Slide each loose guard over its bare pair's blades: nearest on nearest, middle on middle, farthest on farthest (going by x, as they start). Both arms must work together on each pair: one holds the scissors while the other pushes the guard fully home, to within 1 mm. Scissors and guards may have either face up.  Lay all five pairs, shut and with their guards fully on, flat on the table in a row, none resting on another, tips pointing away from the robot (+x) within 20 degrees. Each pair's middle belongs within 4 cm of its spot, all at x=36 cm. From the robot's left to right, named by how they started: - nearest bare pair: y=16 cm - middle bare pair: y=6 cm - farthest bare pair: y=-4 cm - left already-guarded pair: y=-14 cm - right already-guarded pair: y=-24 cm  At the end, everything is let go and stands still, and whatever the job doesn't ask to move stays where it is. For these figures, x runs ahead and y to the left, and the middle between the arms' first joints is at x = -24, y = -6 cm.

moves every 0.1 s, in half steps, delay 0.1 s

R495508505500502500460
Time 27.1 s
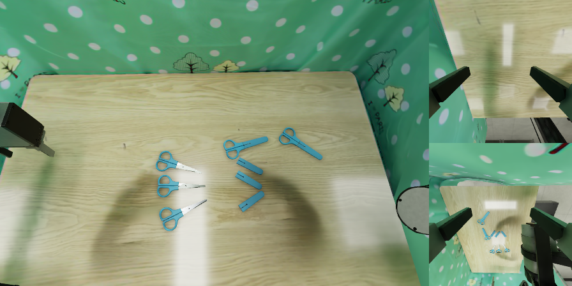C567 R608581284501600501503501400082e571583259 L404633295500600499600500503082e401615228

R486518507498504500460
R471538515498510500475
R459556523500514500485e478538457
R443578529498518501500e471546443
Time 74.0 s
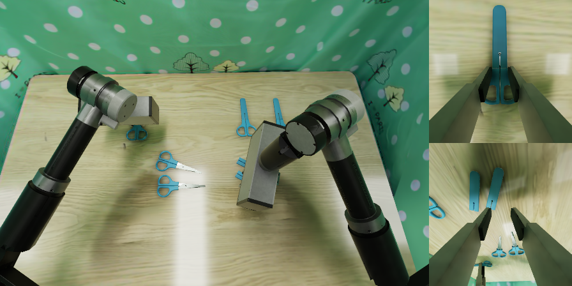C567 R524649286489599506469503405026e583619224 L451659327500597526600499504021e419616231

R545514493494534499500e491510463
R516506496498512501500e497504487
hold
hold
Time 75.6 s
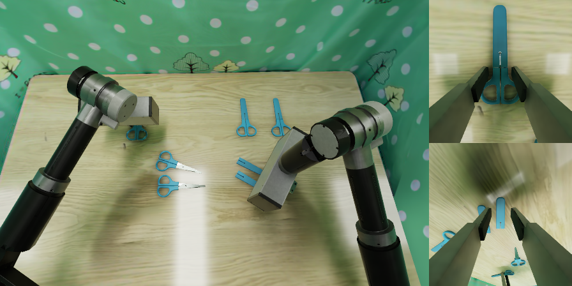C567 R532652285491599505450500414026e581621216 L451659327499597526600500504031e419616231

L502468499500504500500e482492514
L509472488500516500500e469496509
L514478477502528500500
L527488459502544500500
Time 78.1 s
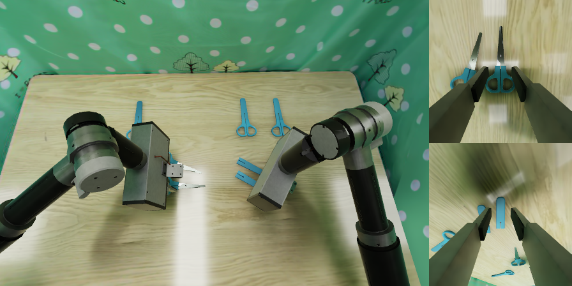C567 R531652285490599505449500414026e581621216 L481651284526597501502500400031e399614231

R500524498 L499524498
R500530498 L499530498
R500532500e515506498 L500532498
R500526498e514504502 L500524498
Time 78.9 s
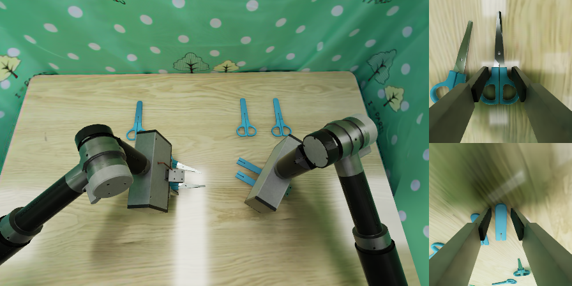C567 R531659285490599506448500414026e584623214 L481659284526596501501500400031e398616228

hold
hold
R500498500500500498495 L500500500500502500495
R500496500500500498495 L500498500500502500495
R500498500500500500494 L500498500500500500494
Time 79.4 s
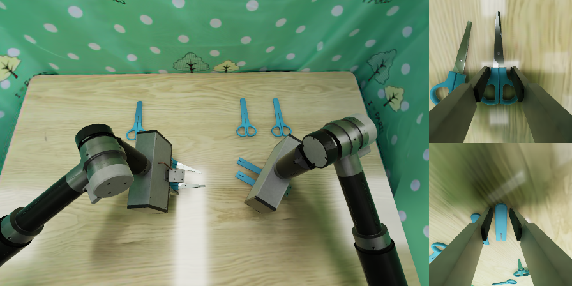C567 R531659285491599506448500414023e584623214 L481659284526596500500500400027e399617227

R500500500500500500494 L500500500500500500494
R500500500500500500494 L502500500500500500494
R500500500500500500494 L500500500500500500494
R500500500500500500494 L500500500500500500495
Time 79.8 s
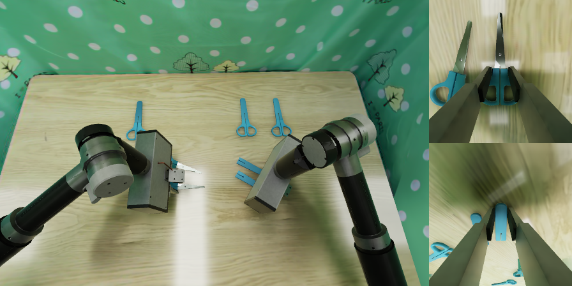C567 R531659285491599506448500414016e584623214 L481659284526596500500500400022e399617227

R500500500500500500495 L500500500500500500495
R500494500500500500495 L500500500500500500507
R500488500500500500507
R498480500500498500500
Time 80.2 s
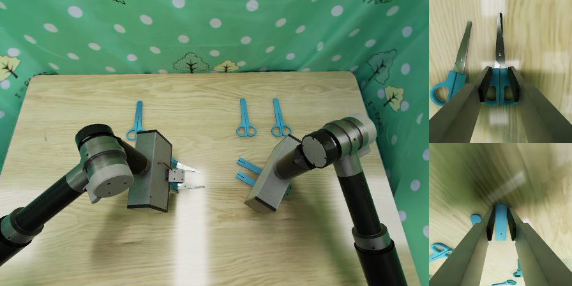C567 R532659285491599506448500414015e584623214 L481659284526596500500500400022e399617227

R496470501500496500500 L500500500499500498500
R483474502499484498500
R471480501497472495500 L500502500
R457490499498458493500
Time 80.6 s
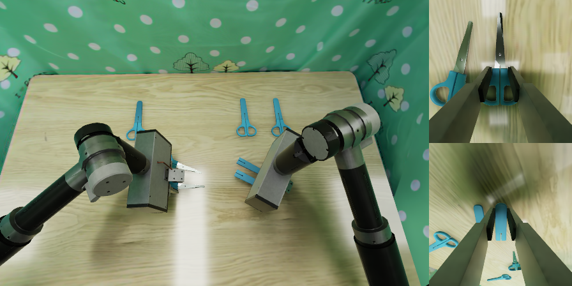C567 R530654285492600504456500410015e582621219 L481659284527596500501500400022e399617227

R445498498499446489500e493472560
R449504499499452489500e495472559
R460506504500460492500
R475514502499476496500
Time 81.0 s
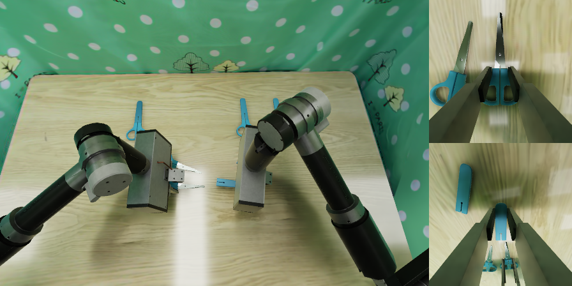C567 R519654284498600500491500400015e580616229 L481659284527596500501500400022e399617227

R485518500501488496500
R494516499e513498514
R499514498e519500515
R505510503
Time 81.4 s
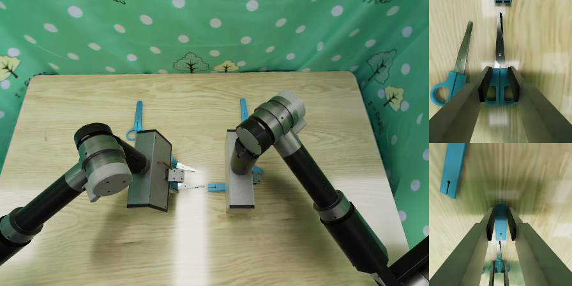C567 R515657283500600500501500400015e580614231 L481659284527596500501500400022e399617227

R503502503
R500500500
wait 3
R498500501500500500505 L500500500500500498505
R496500501
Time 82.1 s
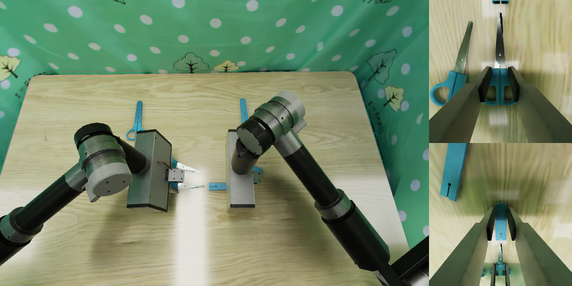C567 R515658284500600500501500400015e581614232 L481659284527596500501500400022e399617227

R491500502
R487500503499502498500
R485500502e497486522
R484500500e502488523
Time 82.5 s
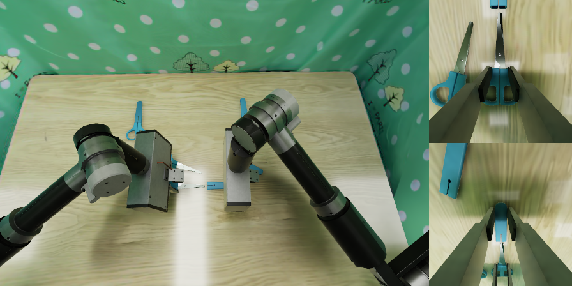C567 R513658284501600500500500400015e580613233 L481659284527596500501500400021e399617227

R485498502
R485498502501500502500 L500496500
R482494499501500511500 L500490500
R482492499500500516500 L500486502
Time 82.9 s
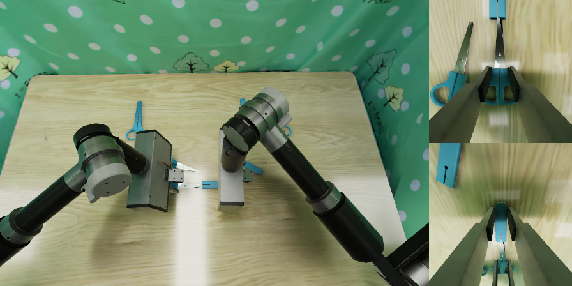C567 R510658284500600500500500400015e580612236 L481659284527596500501500400021e399617227

R478496498499500512500e513500507 L500490500
R476498498e502492515 L500494500
R471498501
R463498499
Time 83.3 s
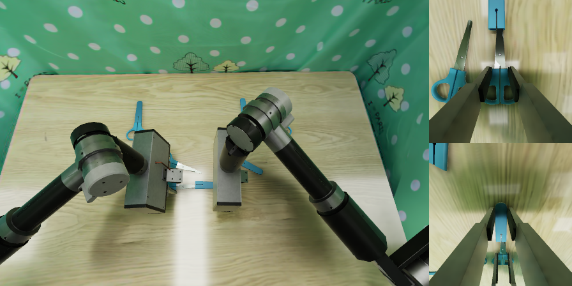C567 R506658284493600500499500400015e580612236 L480658283527596500501500400021e398617227

R461498498
R463498499
R469498498e491484518
R472500497e497484522
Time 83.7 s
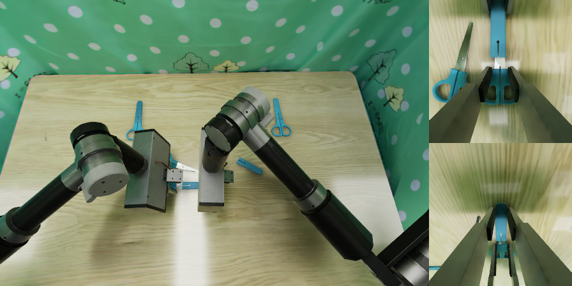C567 R498657284493600499499499400015e575609237 L480658283527596500501500400021e398617227

R481500501
R484498500
R488498499
R490498499
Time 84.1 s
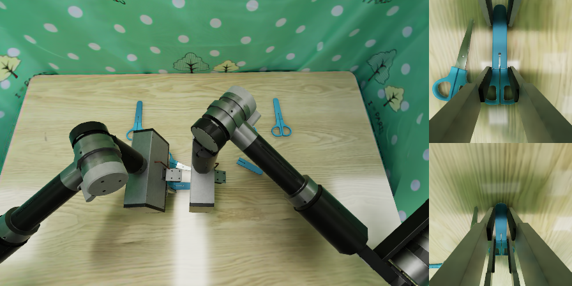C567 R494658284493600499499499400015e574606240 L479658284526596500501500400021e398617227

R494498500e507494512
R496498499e509496513
hold
hold
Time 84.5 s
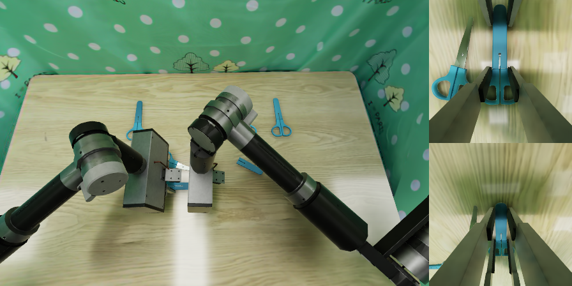C567 R494658284494600500499499400015e574606241 L479658284526597500501500400021e398617227

hold
R496500499
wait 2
R496498501500500502514
R496498501500500502511
hold
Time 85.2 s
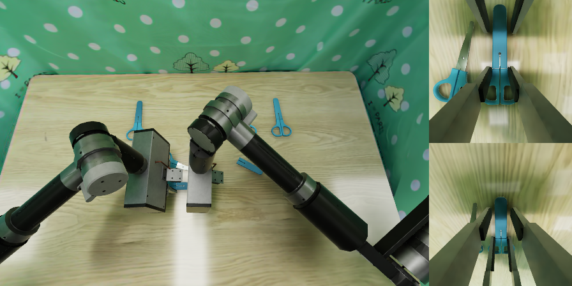C567 R493658283493600500499500400026e574606241 L480658284527596500501500400021e398617227

hold
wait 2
R504496499
R508490500
R518482501 L500498500
